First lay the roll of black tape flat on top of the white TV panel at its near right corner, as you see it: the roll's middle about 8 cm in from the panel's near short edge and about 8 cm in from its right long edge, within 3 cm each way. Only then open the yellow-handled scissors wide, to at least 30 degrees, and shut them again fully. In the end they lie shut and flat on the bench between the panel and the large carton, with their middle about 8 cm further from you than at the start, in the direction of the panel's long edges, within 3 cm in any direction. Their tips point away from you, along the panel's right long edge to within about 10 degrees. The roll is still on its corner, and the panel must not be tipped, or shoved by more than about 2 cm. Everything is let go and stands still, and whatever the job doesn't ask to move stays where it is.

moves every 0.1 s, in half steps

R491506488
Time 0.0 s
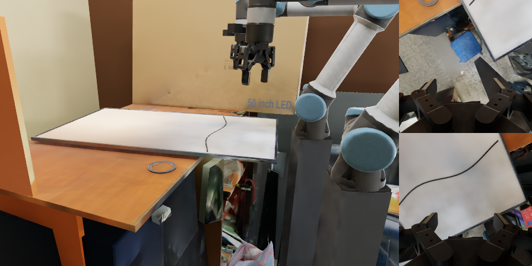C518 R551534581500600499568500573085 L546533466497600500571502570085

R484512479
R464526453500496500500
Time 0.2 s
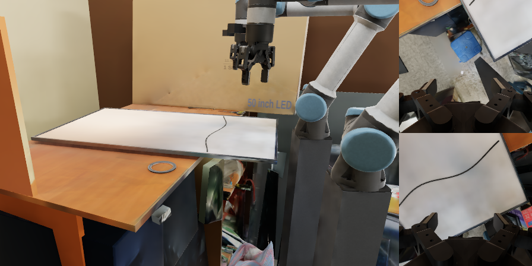C518 R551534580500600499568501573085 L546533466497600500571502570085

R449540430500492500500
R426558399500488500500
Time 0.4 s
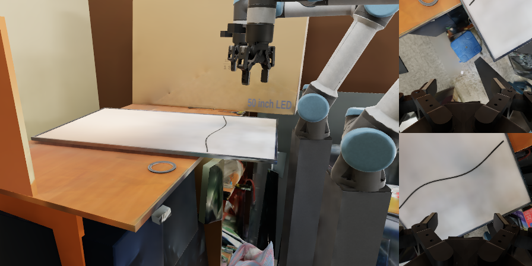C518 R549535577500600499568501573085 L546533466497600500571502570085

R409574376500484500500
R395584356501480498500
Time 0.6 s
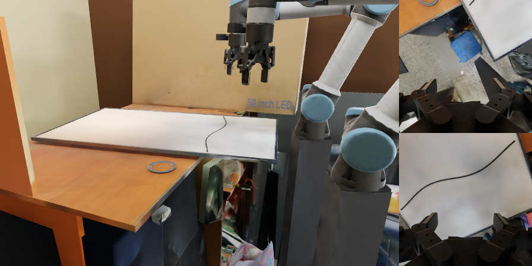C518 R544538571499600500566501575085 L546533466497600500571502570085

R387592342501476498500
R381596336501472498489
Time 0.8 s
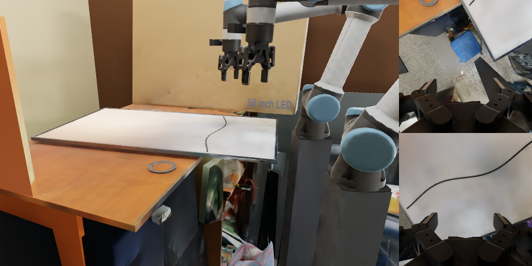C518 R535545560500600500561501579085 L546533466497600500571502570085

R380596331501470498489
R378596331500470500479
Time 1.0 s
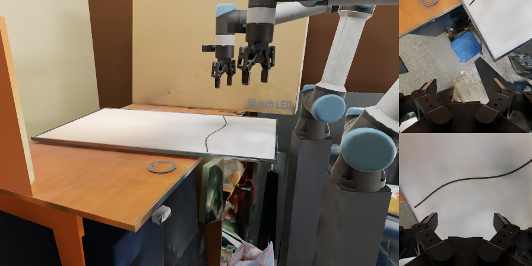C518 R528550550500600500556500583080 L546533466497600500571502570085

R376598330500468500479
R376598330500468500478
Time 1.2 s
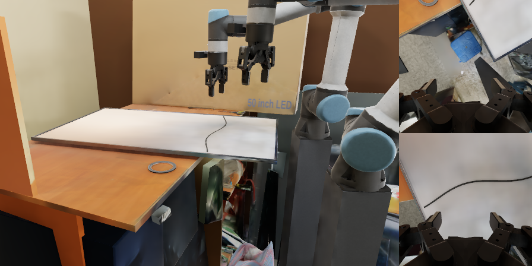C518 R520556540500600500551500586070 L546533466497600500571502570085

R376598330500468500480
R376598330500468500479
